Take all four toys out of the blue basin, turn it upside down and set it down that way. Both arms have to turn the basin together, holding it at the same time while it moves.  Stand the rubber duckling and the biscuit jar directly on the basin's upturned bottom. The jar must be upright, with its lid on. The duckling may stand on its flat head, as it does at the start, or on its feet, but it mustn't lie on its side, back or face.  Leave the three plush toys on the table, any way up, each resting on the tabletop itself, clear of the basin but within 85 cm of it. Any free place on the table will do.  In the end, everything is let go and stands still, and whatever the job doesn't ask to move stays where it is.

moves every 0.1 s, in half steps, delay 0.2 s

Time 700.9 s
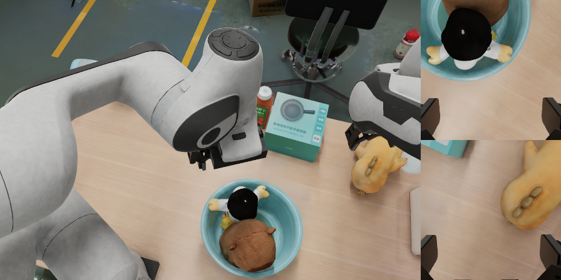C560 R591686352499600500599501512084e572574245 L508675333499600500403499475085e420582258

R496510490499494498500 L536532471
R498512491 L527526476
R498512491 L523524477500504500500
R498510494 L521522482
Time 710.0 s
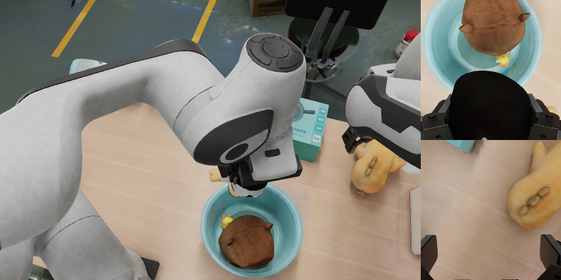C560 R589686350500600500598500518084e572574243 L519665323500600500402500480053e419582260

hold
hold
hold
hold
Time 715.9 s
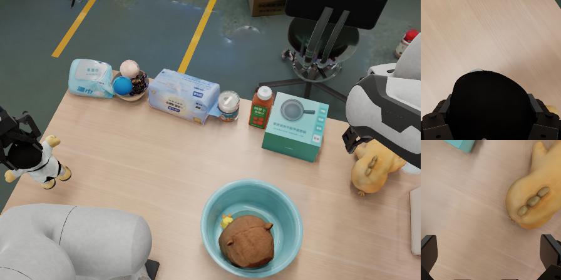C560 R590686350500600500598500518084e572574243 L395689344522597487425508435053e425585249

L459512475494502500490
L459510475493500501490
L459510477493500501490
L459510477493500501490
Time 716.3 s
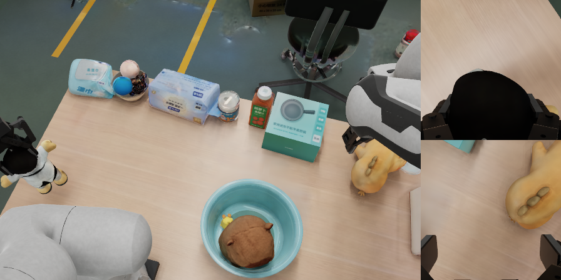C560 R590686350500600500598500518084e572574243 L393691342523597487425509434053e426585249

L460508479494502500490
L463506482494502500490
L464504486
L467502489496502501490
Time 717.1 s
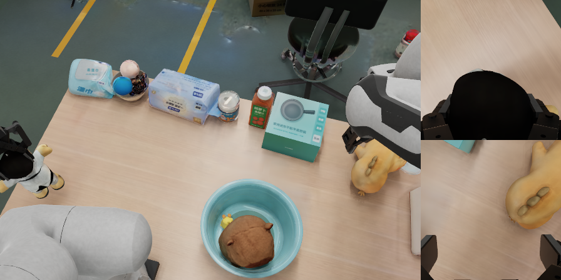C560 R590686350500600500598500518084e572574243 L391692340523596486426509433053e426585250

L481504493
L492504497
hold
L505500503
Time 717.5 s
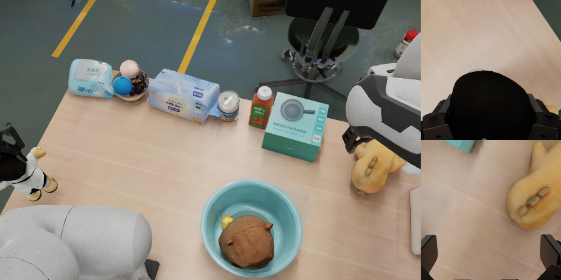C560 R590686350500600500598500518084e572574243 L387692338522596484425506434053e427583252

L507498505
L507496505
L507496505
L507498505
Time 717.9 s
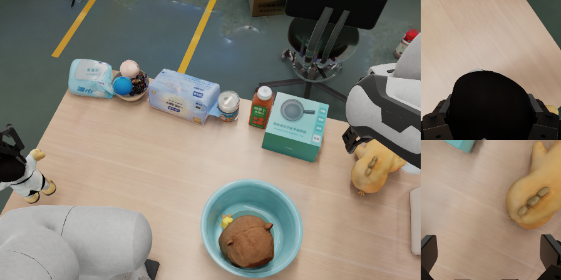C560 R590686350500600500598500518084e572574243 L386692338521596482424505435053e427582254

L505498503
L505498503
L504498502
L504498502
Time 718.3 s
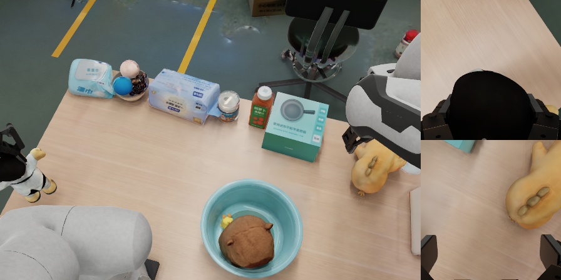C560 R590686350500600500598500518084e572574243 L386692338522596483425505434053e427582254

L503498500
L503498500
L503524500
L503546500
L504550499
L503560495
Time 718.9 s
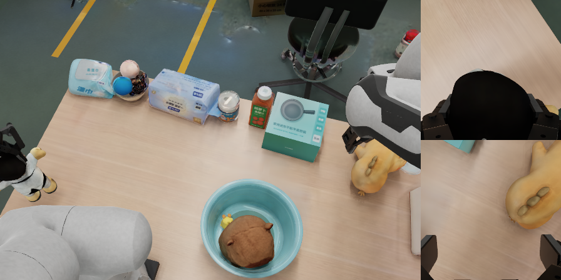C560 R590686350500600500598500518084e572574243 L387693339522596484425506434053e427582254

L498560494
L493560495494502502490
L490554495491504502490
L490550495491504502490
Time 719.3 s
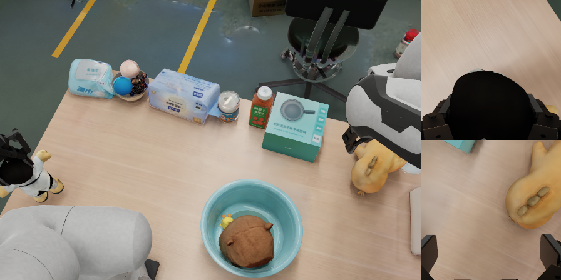C560 R590686350500600500598500518084e572574243 L388699339524596488426510433053e426582255

L490544495491504502490
L490540495493504504490
L492536494493504504490
L493536495493504504490
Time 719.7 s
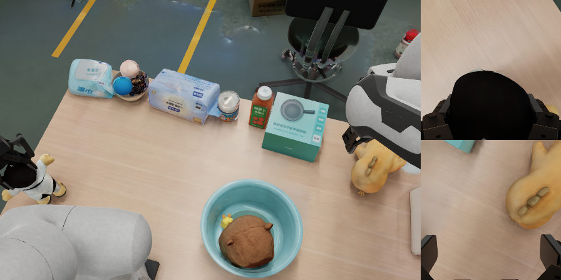C560 R590686350500600500598500518084e572574243 L388704339524596487426510433053e425581259

L493536495491504502490
L493530495493504501490
L492524494493504501490
L493520495494502502490
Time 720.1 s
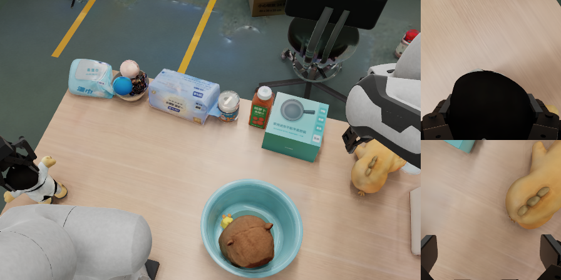C560 R590686350500600500598500518084e572574243 L388707339524596487426509433053e424580261

L493516495494502502490
L493514495494502502490
L493514495494502502490
L495514497494502502490
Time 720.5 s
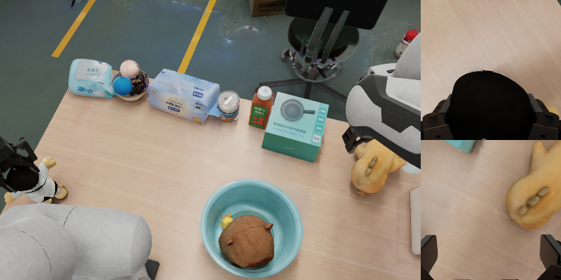C560 R590686350500600500598500518084e572574243 L388708339524596487426509434053e424579263

L495510497494502502490
L496506498
L496502498
L495500497
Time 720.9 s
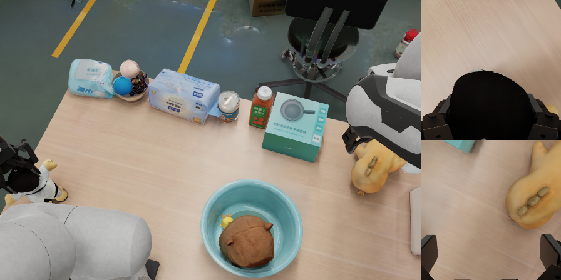C560 R590686350500600500598500518084e572574243 L388709339523596485425507434053e423579265

L496500495
L496500495
L497500497
hold
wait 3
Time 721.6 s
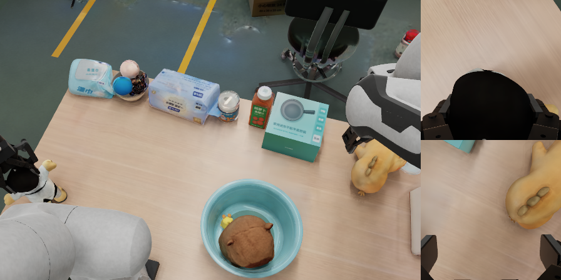C560 R590686350500600500598500518084e572574243 L387709339522596484425507434053e423578266

L500500497500500500532
L500500497500500500532
L500500497500500500532
L502500499500500500525
L501498502502502499513
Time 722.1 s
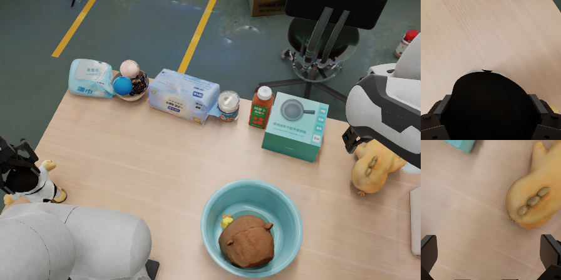C560 R590686350500600500598500518084e572574243 L387710339522596484425506434066e423578267

L503496503
L503496503
L503496503
L503496503
L503496503
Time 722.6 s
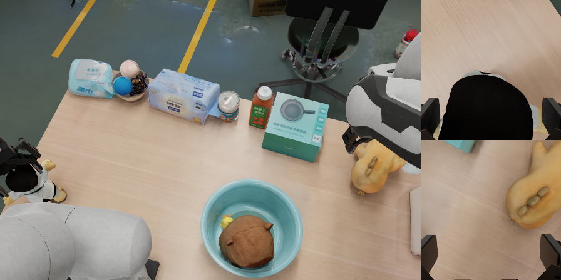C560 R590686350500600500598500518084e572574243 L387710338522596483425506434085e423578267

L503496503
L503496503
L495464510
L488432513
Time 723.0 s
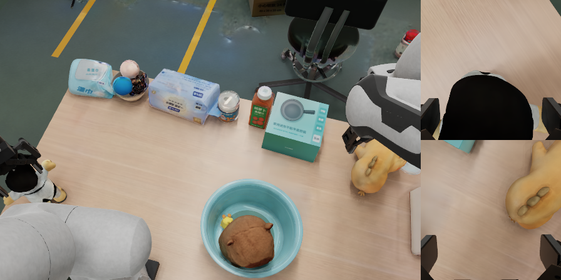C560 R590686350500600500598500518084e572574243 L387710338522596483425506435085e424578267

L482390521
L477360528
L506372537506496500500
L535394543506496500500
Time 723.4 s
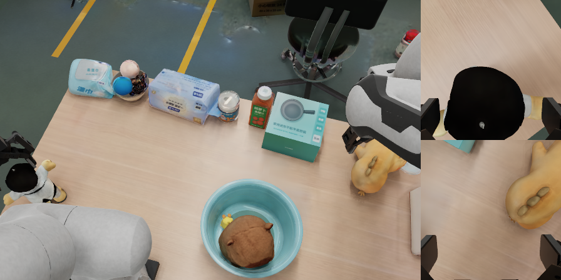C560 R590686350500600500598500518084e572574243 L384702340522596482423505436085e424579264

L569430546506496500500
L588456545503498500500
L596470546
L600476545501498502500
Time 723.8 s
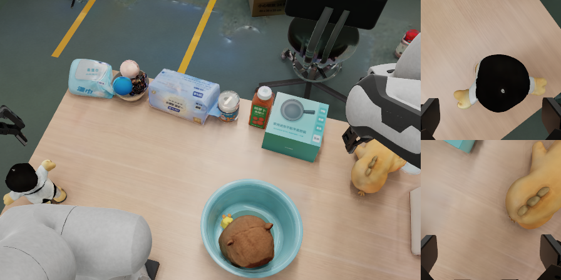C560 R590686350500600500598500518084e572574243 L386686346520597484422506438085e426581257

L603478545
L603476545503498500500
L604474542503498500500
L602474541503498500500
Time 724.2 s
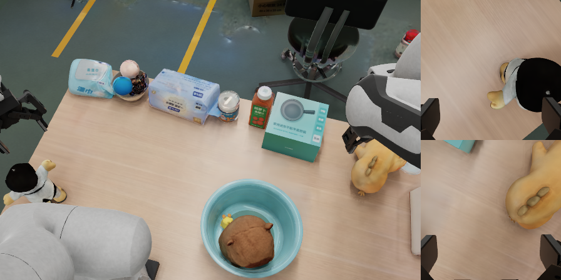C560 R590686350500600500598500518084e572574243 L398682353518597485421505439085e426581256

L602474538503498500500
L603476535503498500500
L606480530503498500500
L606482527503498500500
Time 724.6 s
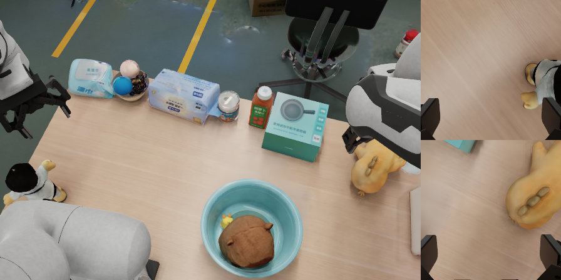C560 R590686350500600500598500518084e572574243 L411678360517598486419505441085e426581257

L609484521503498500500
L609486519504498502500
L611488514504498502500
L611492512506498500500
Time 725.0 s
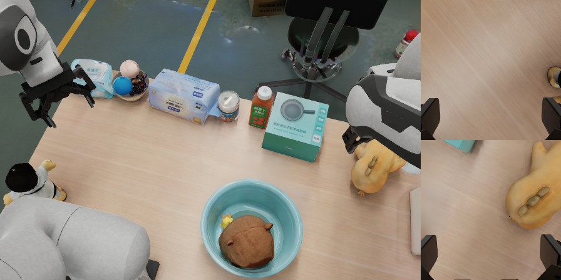C560 R590686350500600500598500518084e572574243 L424675365515598486417505444085e425581258

L612494506506498500500
L612496500506498500500
L612498495506498500500
L613500489506498500500
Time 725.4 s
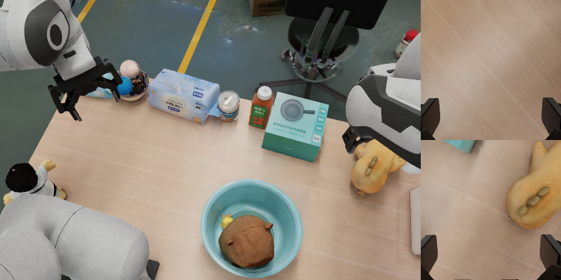C560 R590686350500600500598500518084e572574243 L439673367513598487416504446085e425580259

L612502485506498500500
L609504482506498500500
L609504479506496500500
L608504475506496500500
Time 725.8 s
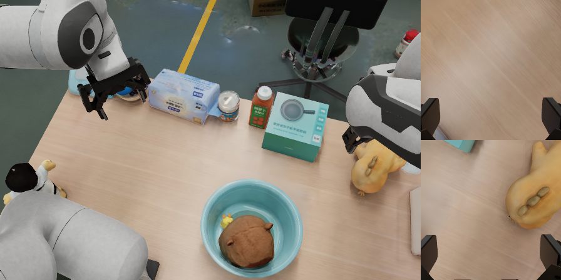C560 R590686350500600500598500518084e572574243 L454673367511599488414503449085e424580260

L607506470506496500500
L606506466504498499500
L602506461504498499500
L599508456504498499500
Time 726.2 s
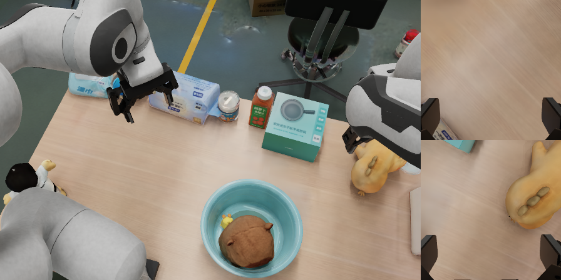C560 R590686350500600500598500518084e572574243 L468673364509599490413503451085e424580261

L595508451506498500500
L594508447
L592508441506498500500
L588508436
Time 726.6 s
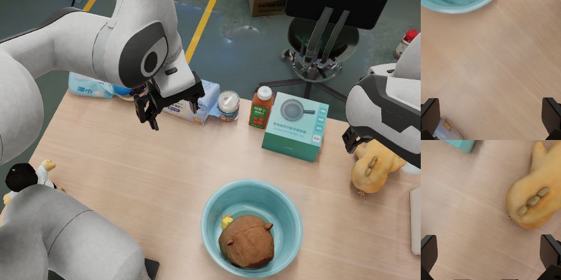C560 R590686350500600500598500518084e572574243 L482673359507599491412502453085e424580262

L583510430506498500500
L580510427
L576512423504498499500
L571512420504498499500
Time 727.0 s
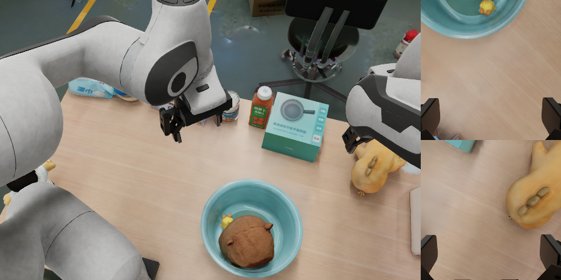C560 R590686350500600500598500518084e572574243 L495674351505600493410502456085e424580262

L566512418
L565512416506496500500
L564512415506496500500
L561512415506498500500
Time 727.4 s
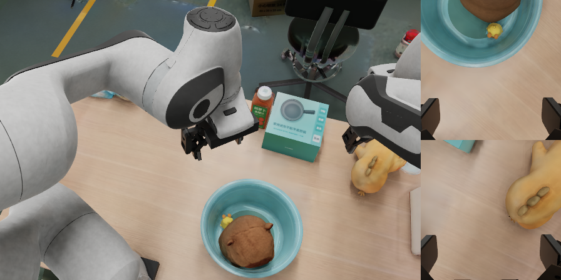C560 R590686350500600500598500518084e572574243 L505675341504600494409501458085e423580261

L560514413
L555516412504498499500
L550518411
L546522409504498499500
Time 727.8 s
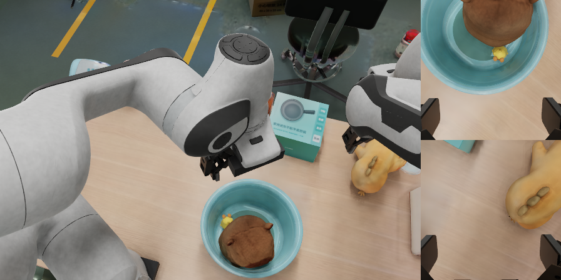C560 R590686350500600500598500518084e572574243 L515676329502600496408500461085e422581261

L537524406
L533528404503496500500
L520522429
L513524436503496500500
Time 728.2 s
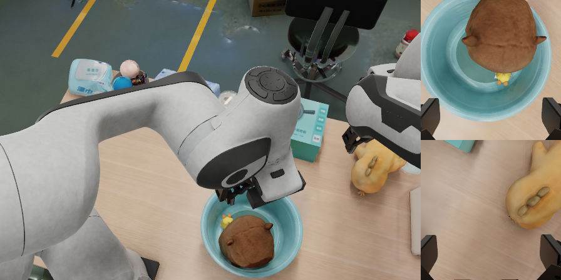C560 R590686350500600500598500518084e572574243 L521678316501600497407500463085e421581261

L508522442
L507524441502494499500
L503520452502494499500
L503518458503494497500
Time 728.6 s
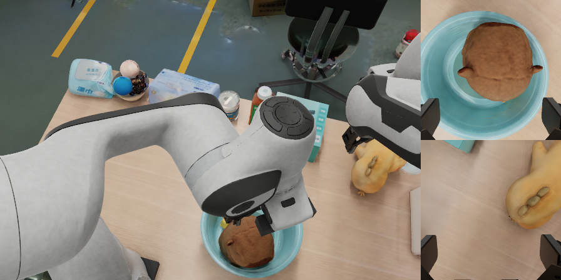C560 R590686350500600500598500518084e572574243 L524680307499600498406499465085e420582260

L502516463502494496500
L502516466502494496500
L501514467500492497500
L499514469500492497500
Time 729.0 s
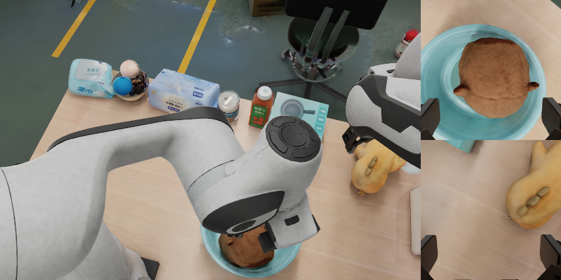C560 R590686350500600500598500518084e572574243 L524681302499600499406499466085e419582261

L501512470502492496500
L501512470503494497500
L499512472503494497500
L499512477500492497500
